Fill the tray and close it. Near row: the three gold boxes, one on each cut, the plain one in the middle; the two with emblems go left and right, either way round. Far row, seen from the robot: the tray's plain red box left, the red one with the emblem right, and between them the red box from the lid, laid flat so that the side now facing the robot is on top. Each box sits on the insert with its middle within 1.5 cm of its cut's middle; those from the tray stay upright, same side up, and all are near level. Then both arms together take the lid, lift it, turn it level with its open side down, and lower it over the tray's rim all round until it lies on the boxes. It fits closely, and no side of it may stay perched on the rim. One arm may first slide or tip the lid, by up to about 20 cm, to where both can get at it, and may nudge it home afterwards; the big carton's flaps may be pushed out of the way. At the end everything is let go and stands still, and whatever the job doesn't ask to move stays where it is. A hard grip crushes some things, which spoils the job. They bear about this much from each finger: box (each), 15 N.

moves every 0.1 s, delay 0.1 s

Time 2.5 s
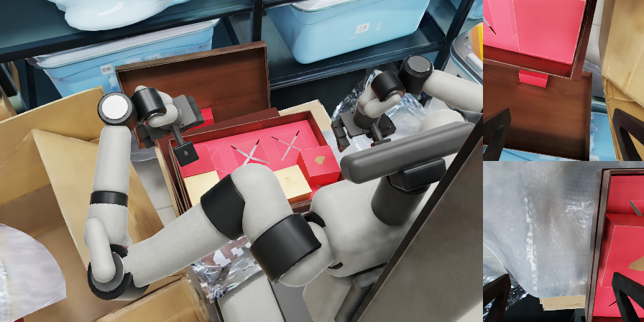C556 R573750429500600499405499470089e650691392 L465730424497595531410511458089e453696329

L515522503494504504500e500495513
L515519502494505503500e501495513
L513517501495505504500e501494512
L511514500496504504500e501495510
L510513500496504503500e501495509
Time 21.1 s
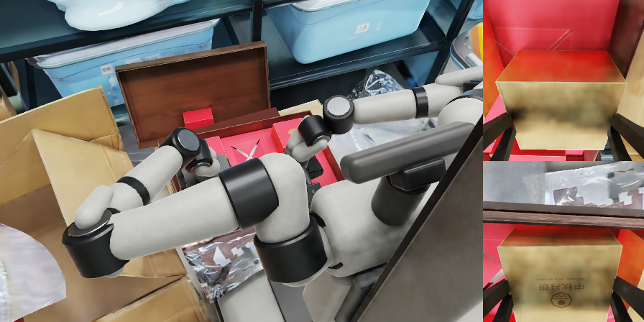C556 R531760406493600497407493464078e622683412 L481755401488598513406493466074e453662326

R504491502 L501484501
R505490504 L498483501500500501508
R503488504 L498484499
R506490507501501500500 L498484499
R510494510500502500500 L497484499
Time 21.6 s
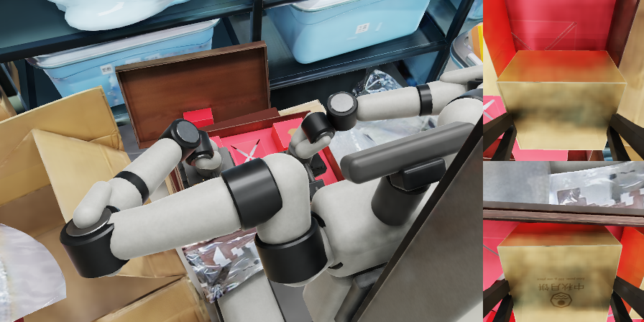C556 R533758407494600496407493464078e623681412 L482748402489598514406495467074e453659325

R512496512 L497484500
R510496512501502501500 L497484500
R510496511 L497485500
R510497511501502500500 L492489499
R509496512 L487492499e504489497
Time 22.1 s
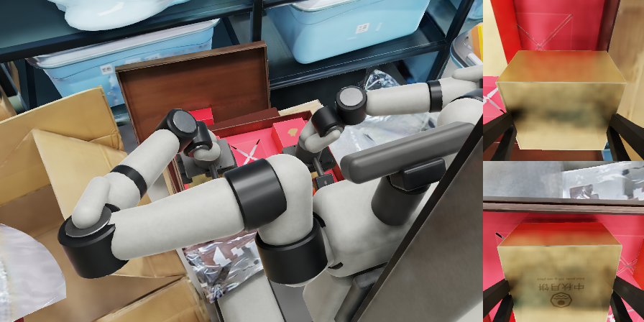C556 R539758411494600496406494466078e627679410 L482741402489598514406494467074e454655324

R510496512501502501500 L484494499e504489497
R511497512 L484494499
R509497510 L488495499
R504498508 L486496499
R501500506 L483496500
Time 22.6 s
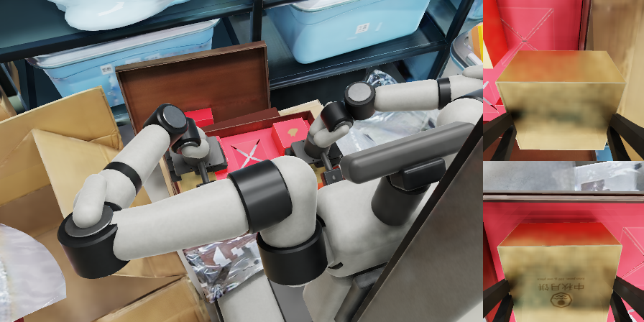C556 R544758414494600496405493468078e630676409 L475738402489598513406494467074e455651323

R500501505 L482497500
R500502504500501501500 L482497500500501501500
R500503503 L482497500
R499502502 L485498499
R499500502 L485498499
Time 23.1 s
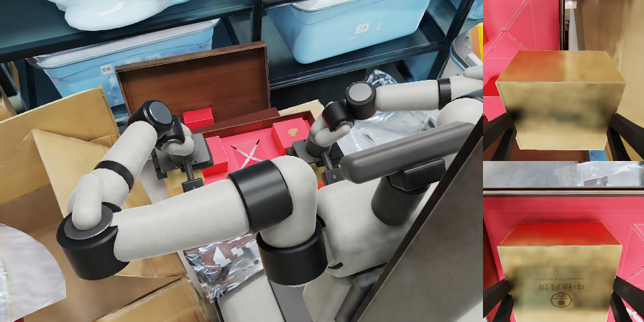C556 R545760416494600496405493469078e630677408 L468737402489598514406494468074e455650322

R498499502 L484498498
R498500502 L482498499
R498500502 L482498498
R498500502 L483499498
R498500502 L485499498
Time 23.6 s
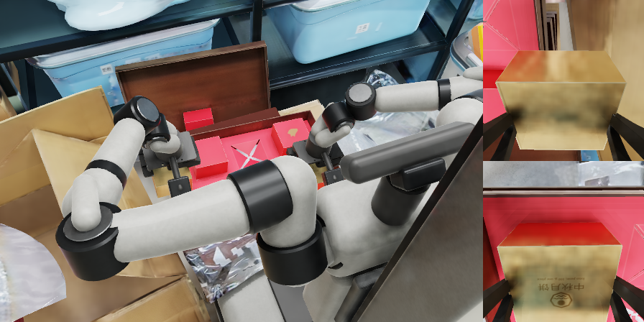C556 R545761416494600496405493469078e631677408 L461735403489598515405494468075e455650322

R498500502 L485500498
R498500502 L485499498499501500500
R498500502 L483499498
L483499498
L484499498
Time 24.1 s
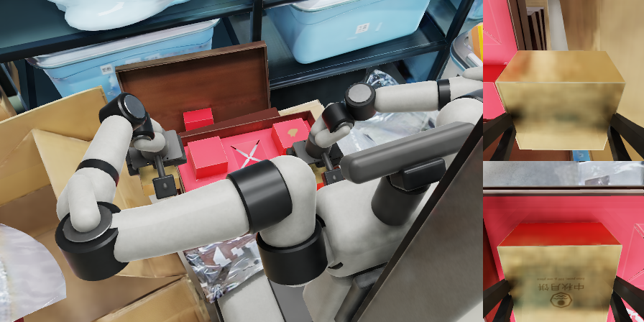C556 R545761416494600496405493469078e630677409 L455734403489598514405494469075e455650322

L487500498
R500499501501500500514 L493501498
R500499500501500500512 L498502498
R500499500500500500508 L499501498
R500499498 L499501498
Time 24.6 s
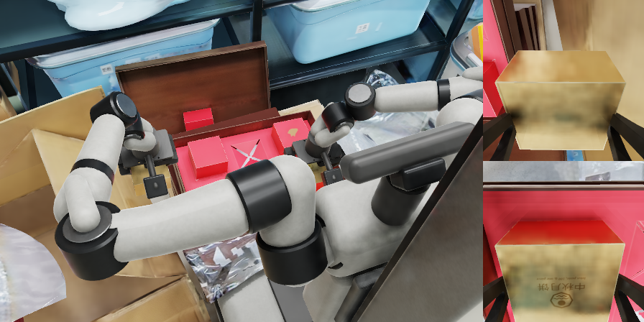C556 R545761417494600497405493469088e630677409 L451733403489598514405494469075e455650322

L499501498
L499501499
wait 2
R501494500
R501488500
R501484501
R502482504
R504483503
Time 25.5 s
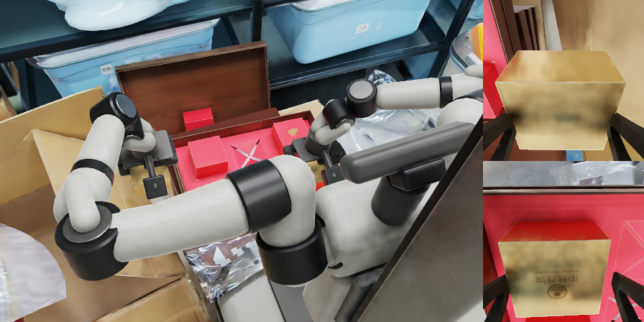C556 R544756416492600496405491469089e631675408 L451734402489598514405494469075e455650322

R503484503
R497490500
R492495498
R490498496
R488498493
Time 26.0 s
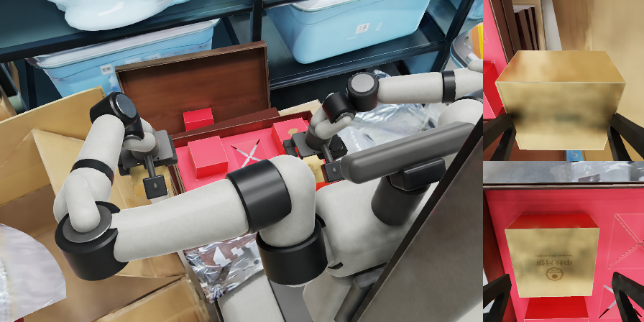C556 R543753416493600496405492470089e631673409 L451734402489598514405494469075e455650322

R488498492
R487499491
R487500490
R487500490
R487500491
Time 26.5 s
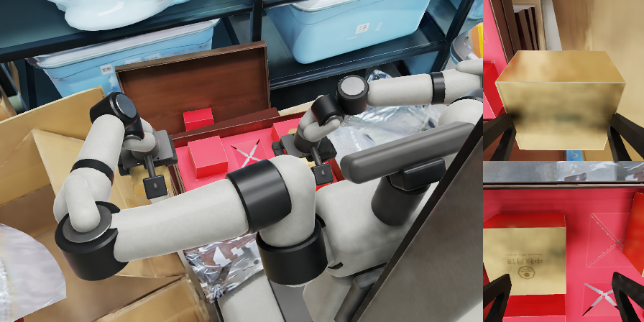C556 R535751413492600498405492470089e626676411 L451734402489598514405494469075e455650322

R493501493
R493501492
R491502492
R488502490
R489502491
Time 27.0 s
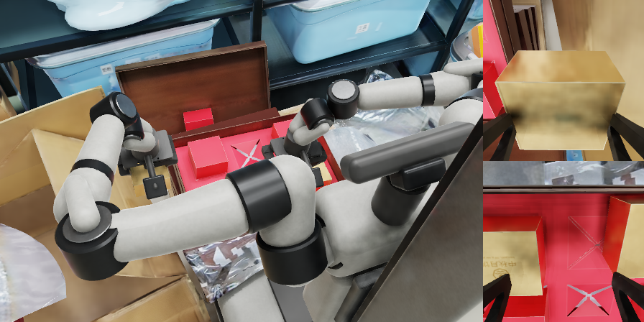C556 R530750410492600498405491469089e623678413 L451734402489598514405494469075e455650322

R489502491
R488502491
R493502493
R494502494
R492503494e487498504
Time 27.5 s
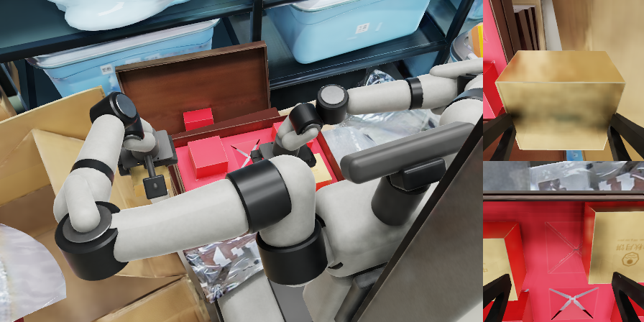C556 R524750407492600497405491469089e617681414 L451734402489598514405494469075e455650322

R489502492e484498505
R487499494
R486498495
R489499495
R492500496
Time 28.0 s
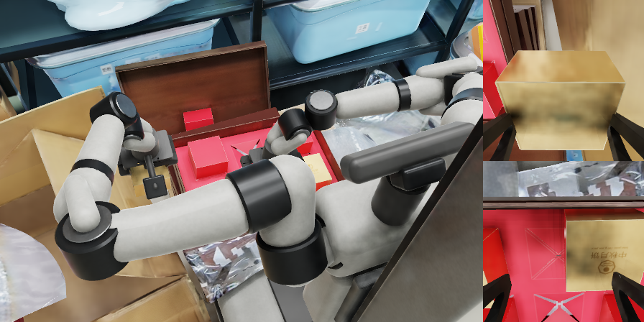C556 R518750403492600497405491469089e612682416 L451734402489598514405494469075e455650322

R493501496e488495503
R494501495501499498500e488493503
R493500496
R492499497
R495501497
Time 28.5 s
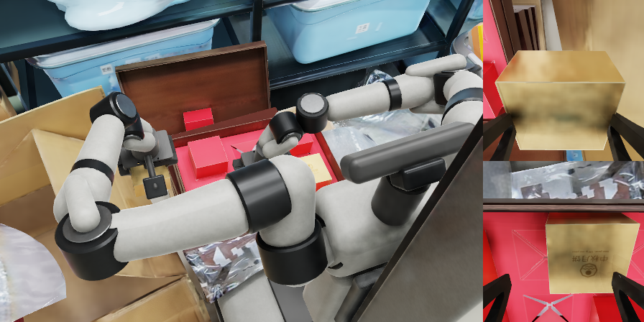C556 R514750401493600497405492468089e607681417 L451734402489598514405494469075e455650322

R496501497
R497501497e493493502
R498502497e493492502
R496500499
R495499498
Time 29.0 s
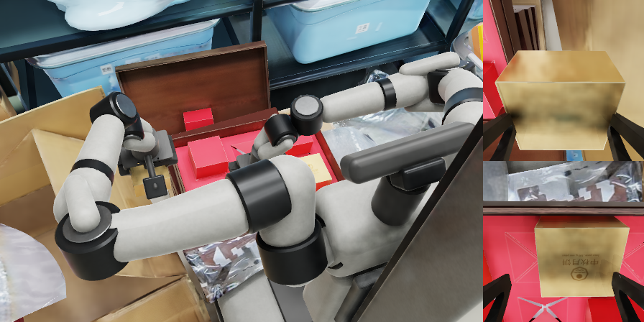C556 R512750400494600497405493468089e604680418 L451734402489598514405494469075e455650322

R496500498
R496501498
R496501498
R497501497e493494501
R497501497e493493501
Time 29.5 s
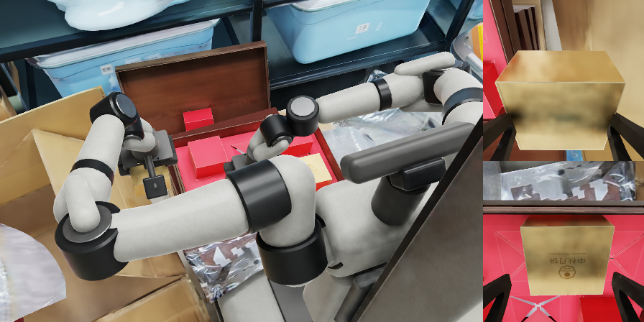C556 R510750399494600497405493468089e601680418 L451734402489598514405494469075e455650322

R496500498
R497500499
hold
hold
hold
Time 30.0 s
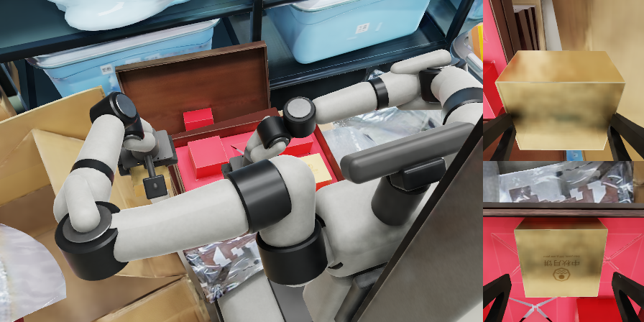C556 R509750398494600497405493468089e600679418 L451734402489598514405494469075e455650322

hold
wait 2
R499505501
R498509501
R498513500
R498515499
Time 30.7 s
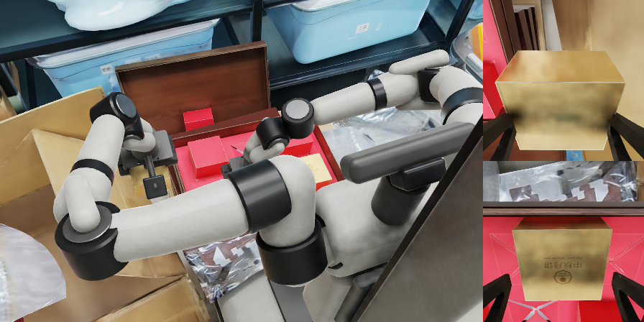C556 R509752399494600498405494469089e599679418 L451734402489598514405494469075e455650322

R499517498
R499511499
R499507498
R499505499
R500505499
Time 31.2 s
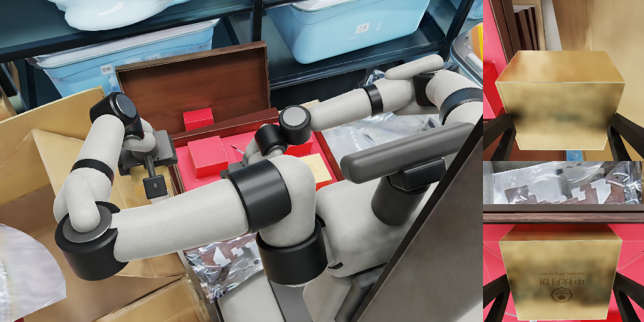C556 R508757399494600498405494469089e598682418 L451734402489598514405494469075e455650322

R500503499
R500501499500500501495
R500501499500500501495 L500500500500500500508
R500502499500499500495
R500501498500499500495
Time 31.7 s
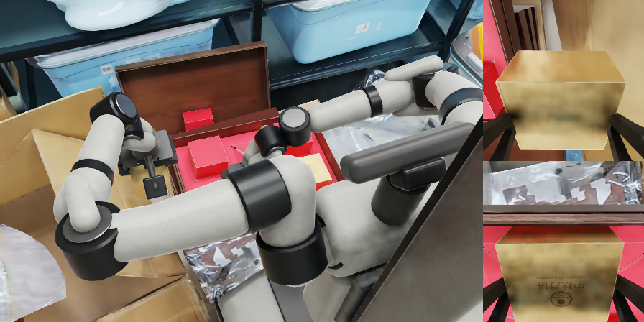C556 R508758399494600497405493469084e598683418 L451734402489598514405494469076e455650322

R501500499500500500495
R501500500500500500495
R500500500500500500495
R500500500500500500495
R500500500500500500495
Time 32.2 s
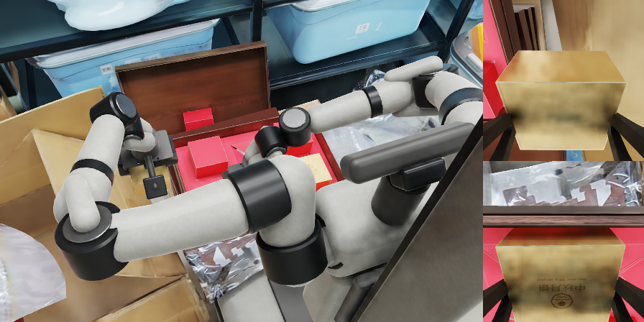C556 R508758399494600498405493468078e598683418 L451734402489598514405494469076e455650322

R500500500500500500508
hold
R498494500
R495489500
R493485501
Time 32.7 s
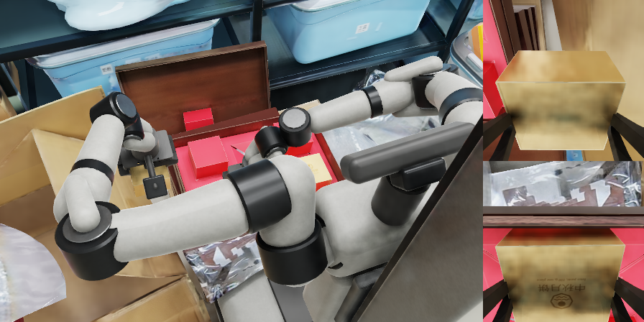C556 R508758398494600497405493468077e597683418 L451734402489598514405494469076e455650322

R494488502
R491492502
R487496501
R483496503
R483496503
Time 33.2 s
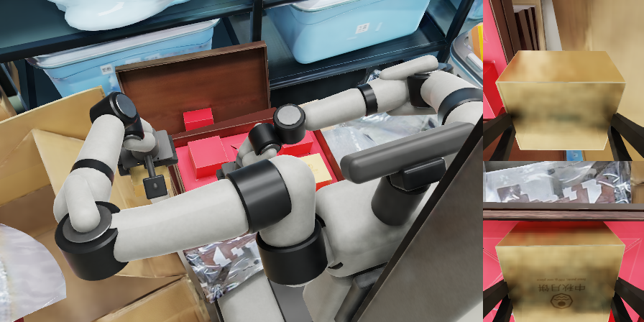C556 R503755398493600498406493468077e594683418 L451734402489598514405494469076e455650322

R484496502
R484497501e484496500
R484497501e484495500
R484496502
R483496500
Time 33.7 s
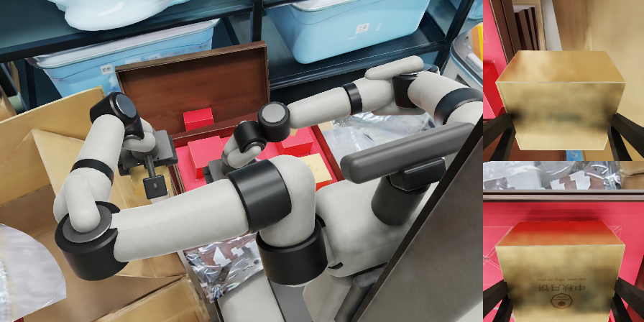C556 R496754399494600498405494468077e587683418 L451734402489598514405494469076e455650322

R486497501500501500500
R488502501
R491508501
R495507501
R497504501
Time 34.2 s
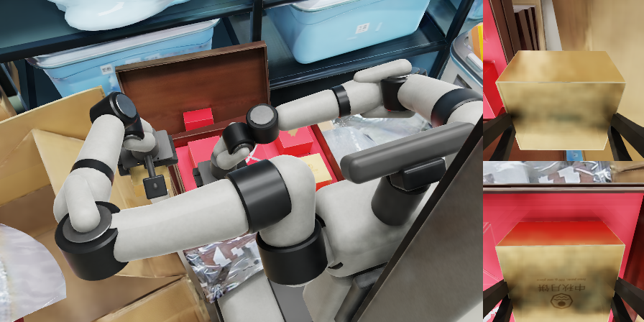C556 R491756399494600498405494469077e582684417 L451734402489598514405494469076e455650322

R498503500e497496500
R499503501e497495500
hold
R500500502500500500514
R500500501499500500512
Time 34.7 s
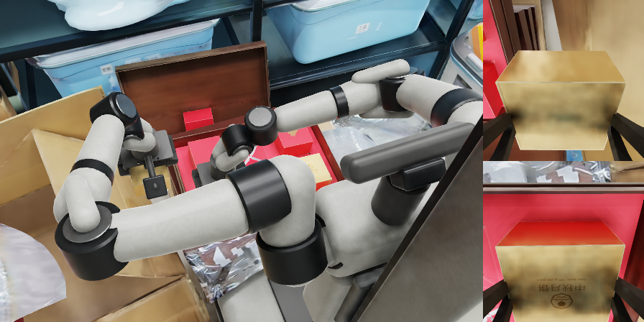C556 R491757399494600498405493469082e582684417 L451734402489598514405494469076e455650322

R500500501499500500508
hold
hold
hold
R499493500
R500488501
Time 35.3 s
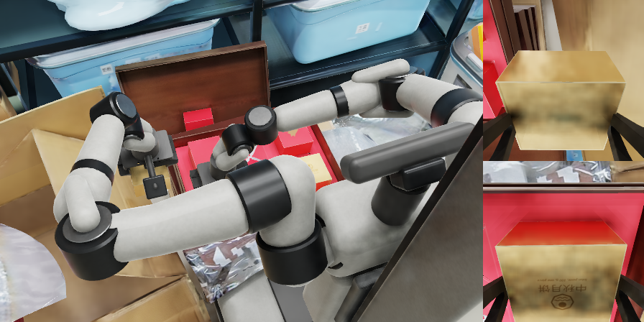C556 R491757399494600497405493469089e582683417 L451734402489598514405494469076e455650322

R501484501
R501482502
R503484503
R503484503
R503484502
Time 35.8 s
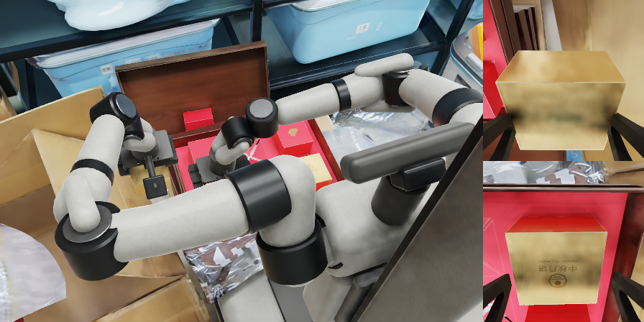C556 R491750398493600496406492468089e582680418 L451734402489598514405494469076e455650322

R502488503e500486501
R506494508502501499500e503486501
R508497512504501500500
R512501513503502500500
R509500509
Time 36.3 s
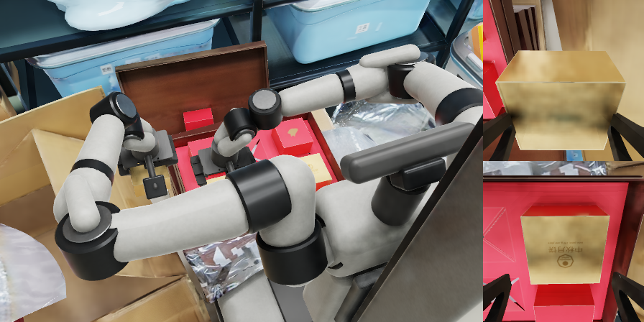C556 R493746402494600498405493469089e584675418 L451734402489598514405494469076e455650322

R508499511503501500500
R509499513504500500500
R510499514504500500500
R511499513504501500500
R511499513504501500500
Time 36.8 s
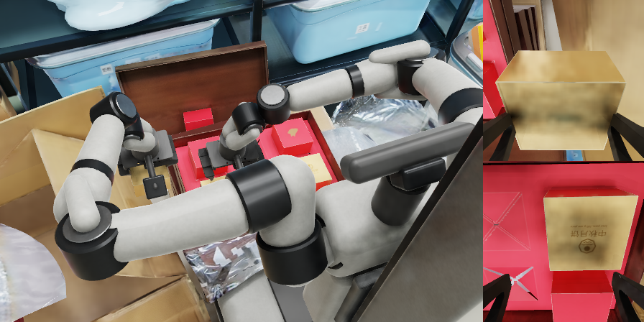C556 R497746407494600503405495470089e588673419 L451734402489598514405494469076e455650322

R510499513504500500500
R510499514504500500500
R510499512504500500500
R510498512504500501500
R511498513503500501500
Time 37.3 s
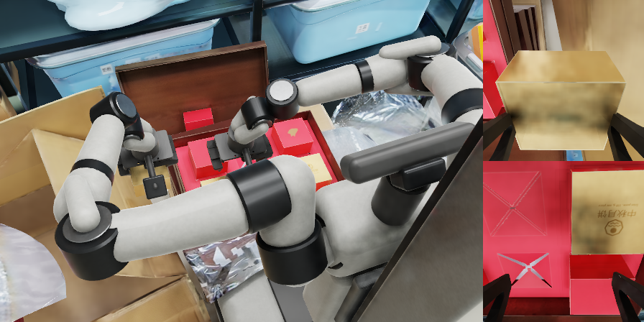C556 R501745413493599508404496471089e592670419 L451734402489598514405494469076e455650322

R511499513503501500500
R510499513504501500500
R510498512504500500500
R511498513504500500500
R511499514504501500500
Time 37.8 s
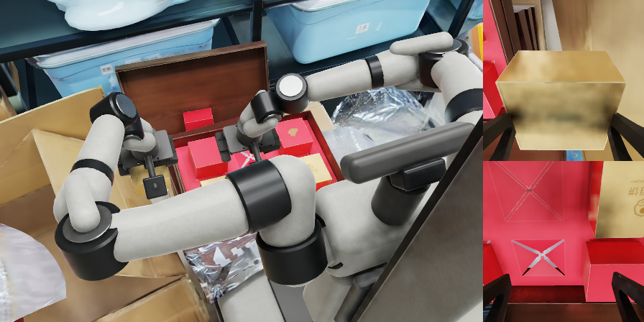C556 R506744419493599514404497472089e597668419 L451734402489598514405494469076e455650322

R510499512504500500500
R509499512503500500500 L506501500
R508498512503500500500 L511501501
R508498514504501501500 L515501502
R508498515504501501500 L517502501
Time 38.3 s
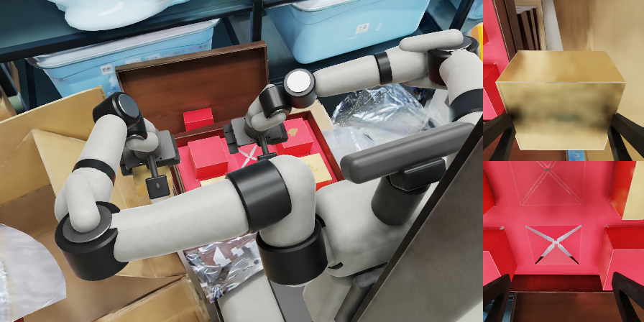C556 R510743425493598519404498473089e601666418 L453734402488598513405493469076e455650322

R509499513503500500500 L517500502
R509499513503500500500 L517500503
R509499514504500500500 L517500503
R509498514504501500500 L518501503
R508499514504501500495 L518501502
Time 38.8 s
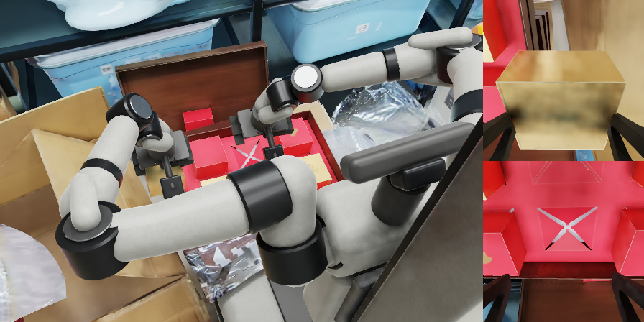C556 R514743431492597524404499474089e604664418 L460735403488598513405493469076e455650322

R507499515504501500495 L517501502
R506499515503500500500 L517501502
R507499516503500500500 L518501503
R507499518504501500500 L518501503
R506498517504501500500 L518500502
